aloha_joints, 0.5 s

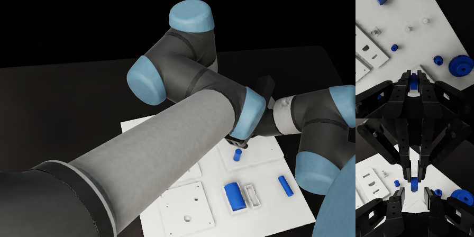R joints -200 -69 122 -148 -43 -83, 581 -129 96, 31 66 -68, 91 -42 0, 33. L joints -217 -57 86 -120 -100 -102, 600 -88 101, -8 -16 -98, 90 -43 0, 12. Camera 153 -10 755, 57 -1 -82, -2 -100 0
[-3.793, -0.999, 1.494, -2.095, -1.746, -1.774, 0.14, -3.496, -1.205, 2.126, -2.577, -0.756, -1.453, 0.39]

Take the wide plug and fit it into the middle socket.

[-3.790, -1.012, 1.493, -2.045, -1.749, -1.679, 0.00, -3.498, -1.245, 2.096, -2.538, -0.842, -1.341, 0.39]
